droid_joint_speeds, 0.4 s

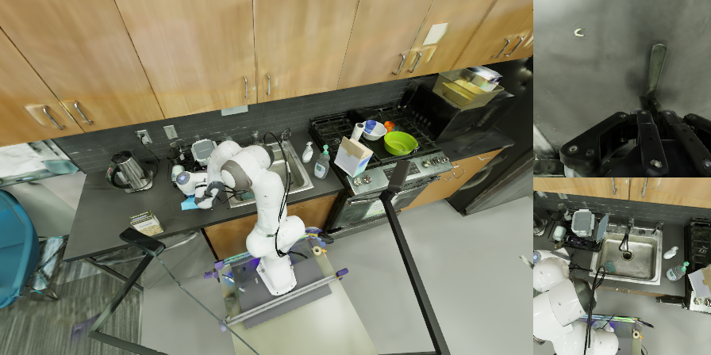R joints 4 19 25 -131 -51 154 87, 502 272 154, 29 -7 -95, 26 96 1, 9. Camera -347 190 1269, 59 -25 -77, -39 -92 0

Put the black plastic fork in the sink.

[-0.33, -0.67, -0.12, -0.74, 0.54, 0.41, -0.80, 0.99]
